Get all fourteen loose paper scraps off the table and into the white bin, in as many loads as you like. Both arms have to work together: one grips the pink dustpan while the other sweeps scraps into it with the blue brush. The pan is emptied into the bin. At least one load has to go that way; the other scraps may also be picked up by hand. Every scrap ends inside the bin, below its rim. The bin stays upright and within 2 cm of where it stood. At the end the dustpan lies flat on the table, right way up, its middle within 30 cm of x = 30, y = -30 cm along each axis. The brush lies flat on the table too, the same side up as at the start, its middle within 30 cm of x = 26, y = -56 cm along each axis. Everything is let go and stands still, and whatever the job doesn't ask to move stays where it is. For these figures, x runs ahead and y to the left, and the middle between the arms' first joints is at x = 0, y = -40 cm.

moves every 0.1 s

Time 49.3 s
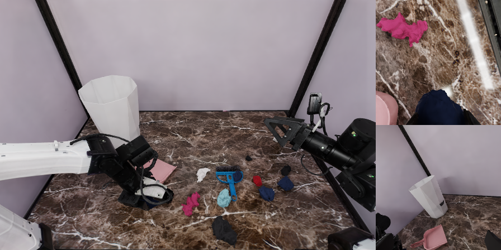C540 R556587358428492569558547566095 L469647328532595499469509405041

L501479513505494497500
L502480512505495497500
L502480513505495496500
L503479513505495496500
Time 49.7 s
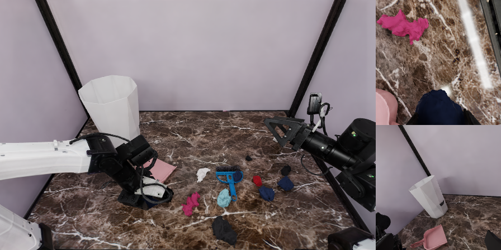C540 R556587358428492569558547566095 L469646329531595499471509405041

L504481512505496496500
L503485508504497497500
L501493504502499498500
hold
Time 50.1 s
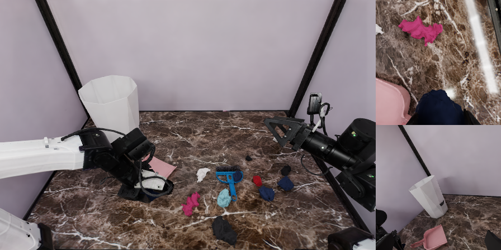C540 R556587358428492569558547566095 L470642332535594505475514404041

L499502500
L500502499
L500502498
L500503498
L500502498
L500502498
L500502499
L500502499
L500502499
L498496503499499501500
L497491507497497503500
L500471527499490499500
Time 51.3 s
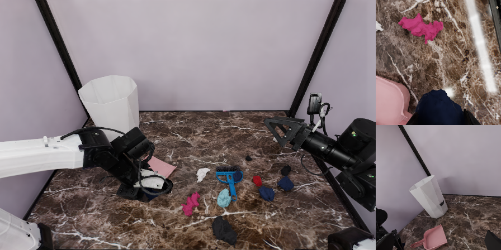C540 R556587358428492569558547566095 L469640333534594505476513404041

L504452547502483495500
L502439561505475490500
L496436564505470488500
L486438562504466487500
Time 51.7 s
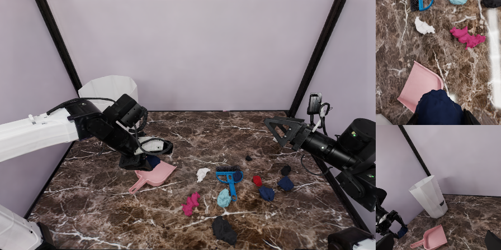C540 R556587358428492569558547566095 L470621351542588520500521402041

L479438562504464486500
L473438561504461485500
L469437560505460483500
L464438558505459482500
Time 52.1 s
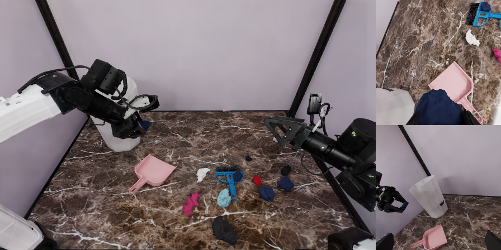C540 R556587358428492569558547566095 L463603367545580539534525409041

L459438557505458480500
L454441559504457479500
L451444560504457478500
L448455565503458478500
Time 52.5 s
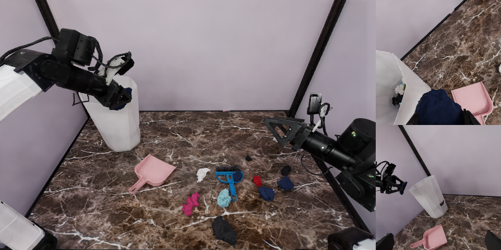C540 R556587358428492569558547566095 L448582386539567563575517436041

L446465569502459479500
L446486574499463483500
L448501577498466486500
L453520569496473491500
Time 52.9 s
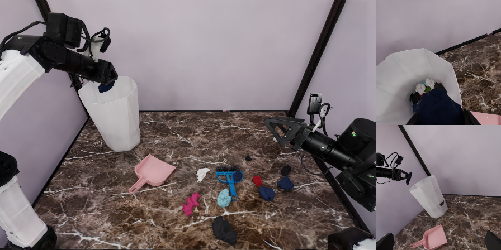C540 R556587358428492569558547566095 L432578408524563574594504466041

L458530559494478495500
L469525541496485497500
L478514529499489499500
L487502516501493499540
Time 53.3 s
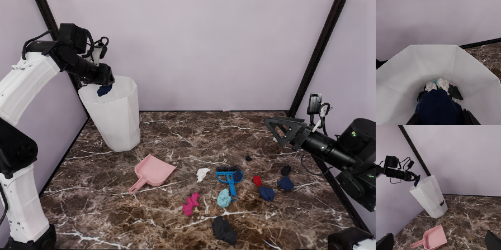C540 R556587358428492569558547566095 L423589420515569571598500480046

L493492510503496499540
L495489509504497499540
L495491508503497500516
L503493502502499500511
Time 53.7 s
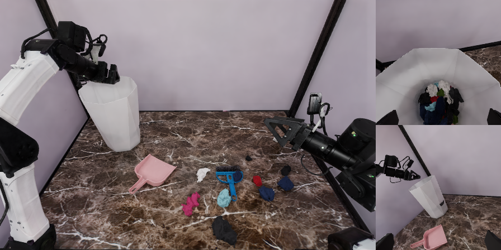C540 R556587358428492569558547566095 L423587421515568572598500481092

L511492496502501500500
L530491479501505499500
L547488463500509499500
L561489445498513499494
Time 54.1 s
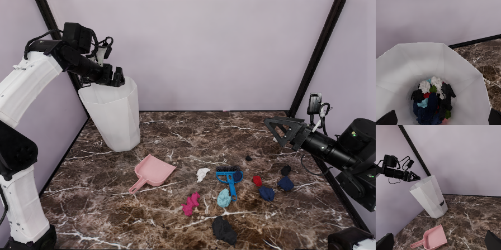C540 R556587358428492569558547566095 L428588417517569570597499477094

L563487435498515499494
L557498432494513500488
L552511434490512501488
L549529439485509503488
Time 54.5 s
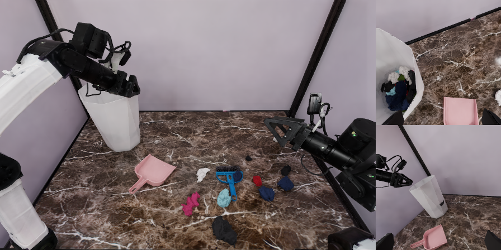C540 R556587358428492569558547566095 L452586394532573560590496456079

L547542443482508505489
L545551448481505507492
L545553452481504508500
L546556456483502508500
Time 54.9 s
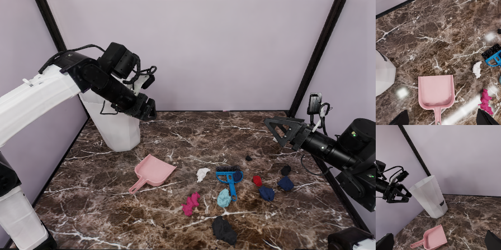C540 R556587358428492569558547566095 L468599376534584542585492447069

L547562460483502510500
L547569460484501511500
L548568459487501511500
L546567457490500510500
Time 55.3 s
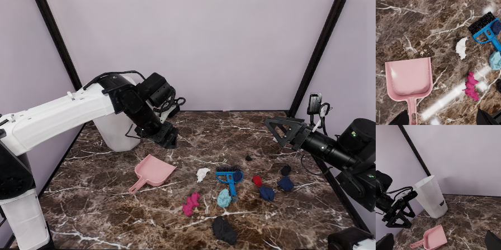C540 R556587358428492569558547566095 L483618361527593525582492443069

L547564458493500508500
L545565459495501507500
L543567460497501506500
L533568464498501507500
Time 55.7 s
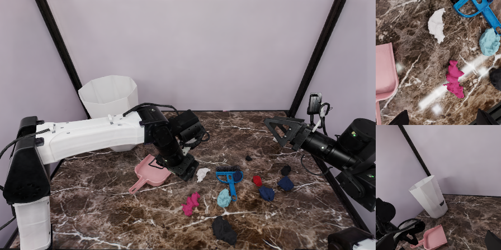C540 R556587358428492569558547566095 L496637345519597515578494438069

L524567468499501507500
L512553482500500506500
L504541492501498504500
L501524501502498502500
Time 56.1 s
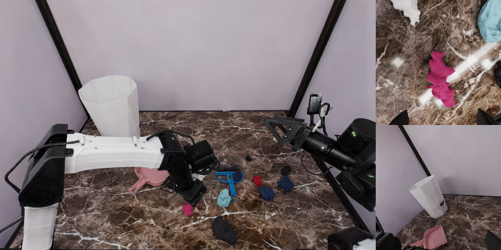C540 R556587358428492569558547566095 L499652336514598511577496436069

L501514504503498501500
L500509505503498501500
L499509504503498502500
L498509503502498503500
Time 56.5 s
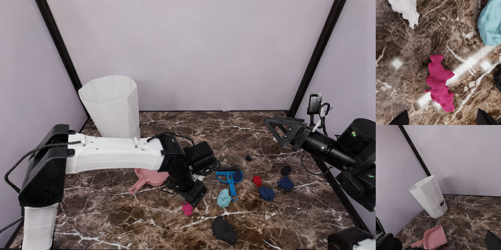C540 R556587358428492569558547566095 L500652337515598512577496436069

L497509502502498503500
L497509502502498503500
L498507502
L499504501
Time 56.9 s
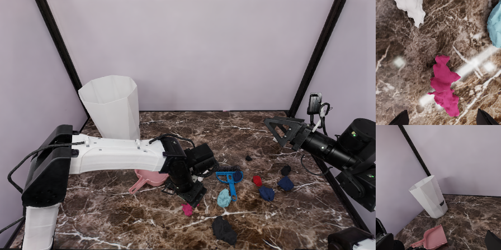C540 R556587358428492569558547566095 L499654338513598514578499438069

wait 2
L501499499
L501499498
L501499498
hold
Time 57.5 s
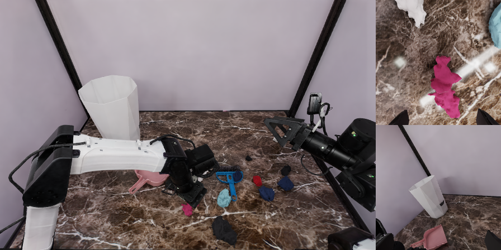C540 R556587358428492569558547566095 L499655338512598515579500438069

hold
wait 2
L506507502501500497500
L512515505502500495500
L509531503501500496500
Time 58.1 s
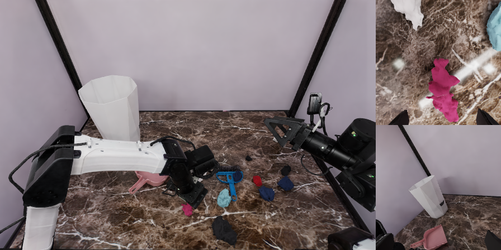C540 R556587358428492569558547566095 L500657338514598516578499438069

L504543500500500499500
L501539498
L502529499
L506516500501500498500
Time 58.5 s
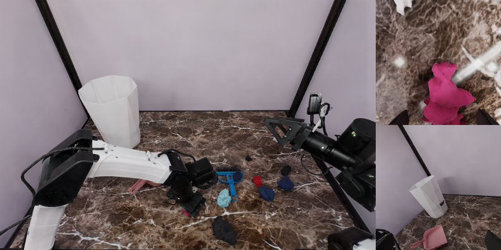C540 R556587358428492569558547566095 L499668337512598515578500438069

L506510501
L504509501501500499494
L500510500500500500494
L500510499499500500488
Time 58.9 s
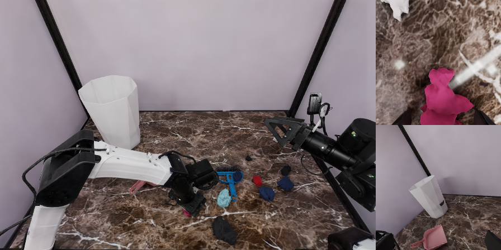C540 R556587358428492569558547566095 L500669338513598516578500438063

L500510498499500500488
L500509498498500500488
L499509497498500500488
L499508497498500501488
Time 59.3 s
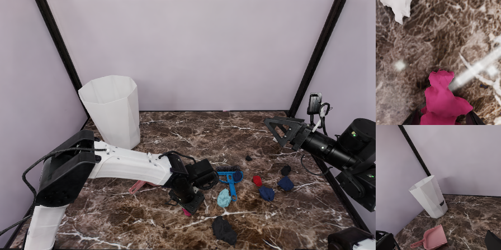C540 R556587358428492569558547566095 L500669338513598518579500438046

L499507497497500501488
L499507496497500501488
L499506496497500501488
L499506496497501501494
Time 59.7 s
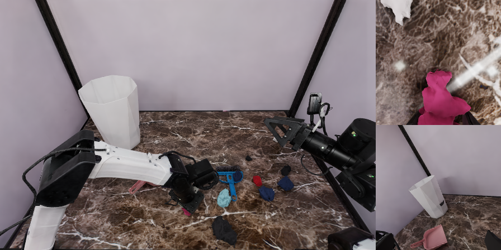C540 R556587358428492569558547566095 L501669338514597518579500438041

L499506496497501501494
L496507495497501502494
L493508493496501503504
L487500492495502506500
L482492491494503508500
L477471497495505507500
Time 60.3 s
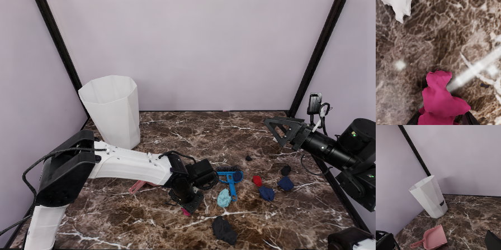C540 R556587358428492569558547566095 L499669338512598517578501438041

L474449505496506505500
L473431518498505500500
L474415534501502494500
L480421537503500491500
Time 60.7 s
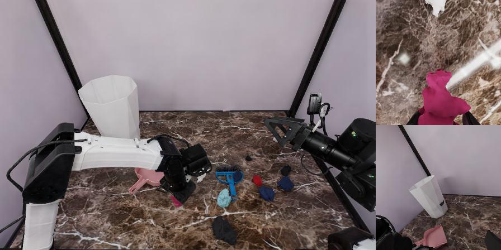C540 R556587358428492569558547566095 L492656343509599514577502437041

L483435531503500491500
L490460515502502495500
L494476505500503497500
L499482500500503497500
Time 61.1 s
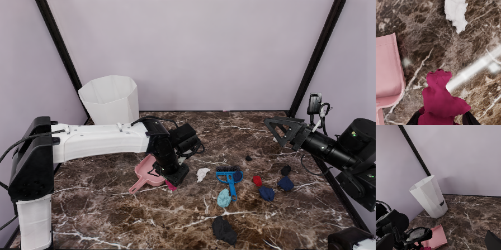C540 R556587358428492569558547566095 L488647349511598516578501438041

L502481500500502496500
L503481501501502496500
L503481502501502496500
L503482502502501496500
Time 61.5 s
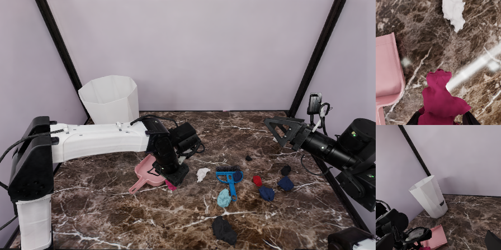C540 R556587358428492569558547566095 L488646348512598515577500437041

L502485502501501496500
L500490502
L500496502
L499501501
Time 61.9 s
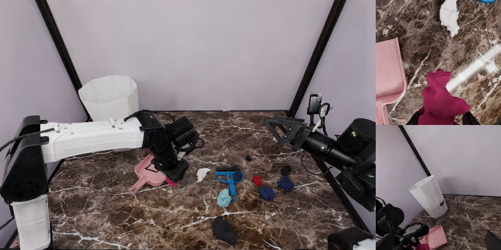C540 R556587358428492569558547566095 L489642349515598516577498436041

L500503500
L500503500
L500503500
L500503500
L500503500
L500503500
L500503500
L500503500
L500503500
L494497503499503503500
L488492505498507504500
L483472525502507500500
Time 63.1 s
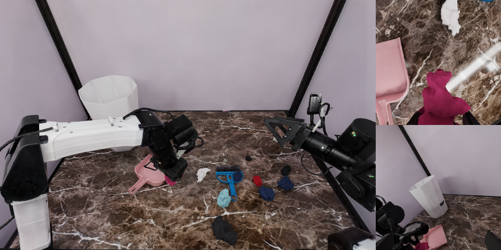C540 R556587358428492569558547566095 L487640350515598515575499434041

L480455544506505495500
L476440555512501489500
L473429558517498484500
L471423551520497482500
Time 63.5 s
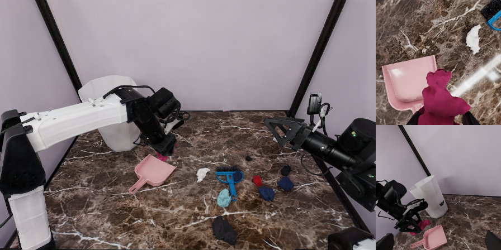C540 R556587358428492569558547566095 L479626367522594524577498437041

L474416549524496480500
L475412549526494480500
L473413549527492481500
L468416547527490483500
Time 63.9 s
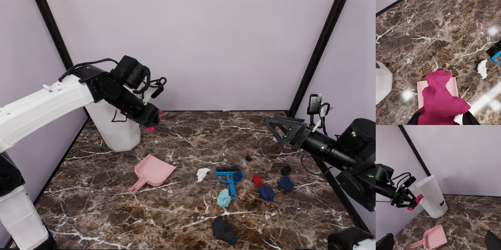C540 R556587358428492569558547566095 L468604382534582546583498444041

L463417546527489484500
L456420545526488486500
L451420545527487487500
L444430547524485490500
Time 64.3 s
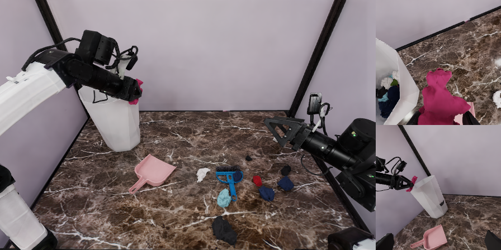C540 R556587358428492569558547566095 L452585396533567567590499457041

L440440548522484492500
L438464552516484495500
L439486556510484498500
L450513555503487500500
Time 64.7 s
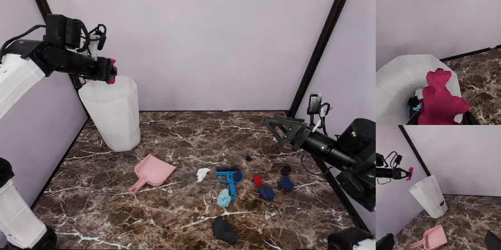C540 R556587358428492569558547566095 L431576410521557580597499476041

L461531553498489501500
L476531539497494501500
L486519528499496500500
L494500518503499500540
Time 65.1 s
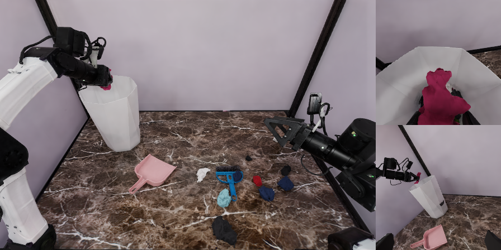C540 R556587358428492569558547566095 L422588420513564576599500484041

L499488512506500499540
L501485509506500499540
L502487509505501499516
L509487503505502499512
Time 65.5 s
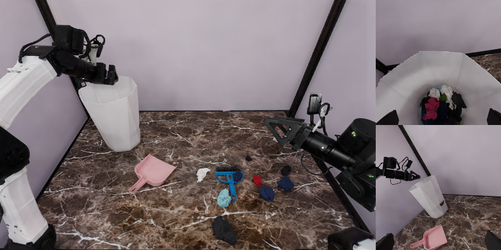C540 R556587358428492569558547566095 L421586421512562577599500484093

L517488497504504499500
L538492482502510500500
L557491467502515500500
L574495452500519500494
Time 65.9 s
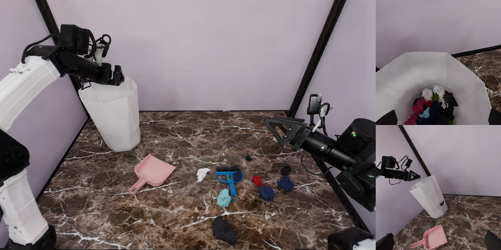C540 R556587358428492569558547566095 L431586417519563576597500476094

L578497444499521500494
L574505444497521501488
L570516447494520502491
L569530449491520504494
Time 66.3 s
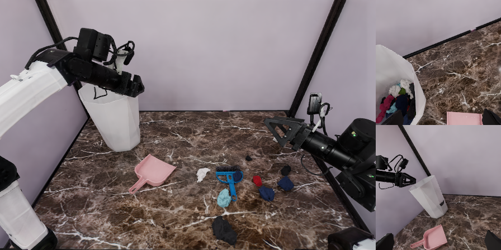C540 R556587358428492569558547566095 L455587400534565568589500455081

L568538450489520506500
L565543450488520507500
L563547452487519509500
L562556454486518511500
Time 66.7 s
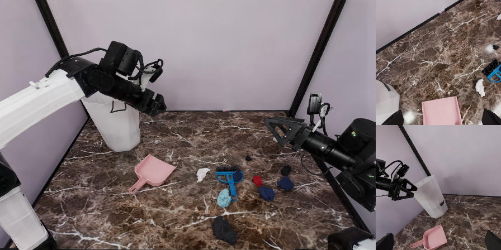C540 R556587358428492569558547566095 L475595384543574553578500437081

L562565454485518513500
L561565454487517513500
L559560453488517512500
L558556453491516510500
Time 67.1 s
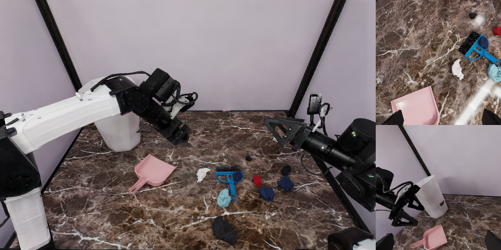C540 R556587358428492569558547566095 L492612371541584535565500424081

L559553454492516510500
L561549454495515507500
L564547455496514505500
L563549456498513503500
